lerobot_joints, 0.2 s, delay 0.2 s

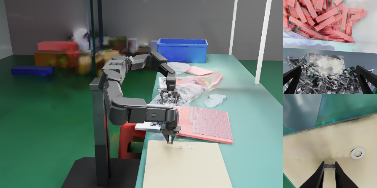R joints -69 73 80 -91 -69 55 72, 474 -409 47, 2 1 -100, 97 -26 1, 19. L joints 86 -49 -103 103 72 -39 -71, 484 214 41, -2 -1 -100, -100 9 2, 99. Torso joints 120. Base. Camera 416 -1746 811, -7 94 -34, 100 7 0
{"right_j1.pos": -69.4, "right_j2.pos": 72.5, "right_j3.pos": 79.7, "right_j4.pos": -91.4, "right_j5.pos": -68.8, "right_j6.pos": 54.9, "right_j7.pos": 72.1, "right_grip.pos": 19, "left_j1.pos": 85.8, "left_j2.pos": -49.3, "left_j3.pos": -103.0, "left_j4.pos": 102.8, "left_j5.pos": 72.4, "left_j6.pos": -39.1, "left_j7.pos": -70.5, "left_grip.pos": 99, "t1.pos": 120.0, "forward.pos": 0.0, "left.pos": 0.0, "turn_left.pos": 0.0}

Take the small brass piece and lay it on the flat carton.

{"right_j1.pos": -68.8, "right_j2.pos": 72.3, "right_j3.pos": 79.8, "right_j4.pos": -91.1, "right_j5.pos": -68.1, "right_j6.pos": 54.8, "right_j7.pos": 71.4, "right_grip.pos": 6, "left_j1.pos": 87.9, "left_j2.pos": -49.0, "left_j3.pos": -105.0, "left_j4.pos": 102.8, "left_j5.pos": 72.3, "left_j6.pos": -38.6, "left_j7.pos": -69.2, "left_grip.pos": 100, "t1.pos": 120.0, "forward.pos": 0.0, "left.pos": 0.0, "turn_left.pos": 0.0}
